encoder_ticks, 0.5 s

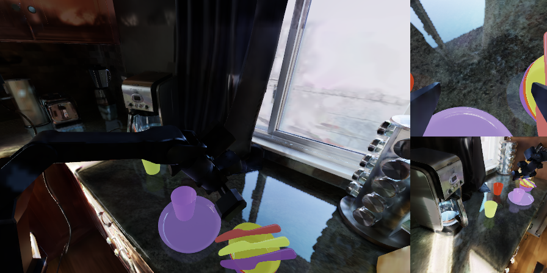R joints -27 107 96 -42 1 1, 440 -224 120, 54 -28 -79, -47 -88 0, 86. Camera 139 -385 478, 68 57 -47, 65 -76 2
1744,3262,3146,1567,2057,2057,86

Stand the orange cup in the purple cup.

1933,3302,3175,1602,2049,2051,86
